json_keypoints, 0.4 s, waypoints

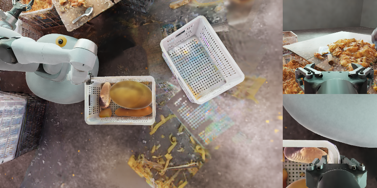R -36 -335 244, 2 10 -99, 96 27 5, 33. L 416 201 438, 95 -15 -28, -15 -99 0, 102. Camera -41 -905 1438, -1 14 -99, 26 -96 -14
{"right": {"points": [-38.3, -347.2, 363.4, -60.9, -341.8, 242.7, -10.3, -327.8, 245.3]}, "left": {"points": [302.5, 218.8, 471.7, 407.2, 141.0, 438.8, 425.7, 261.3, 438.2]}}

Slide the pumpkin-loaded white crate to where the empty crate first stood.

{"right": {"points": [-62.6, -354.2, 360.9, -90.0, -351.0, 241.4, -41.6, -337.5, 241.2]}}
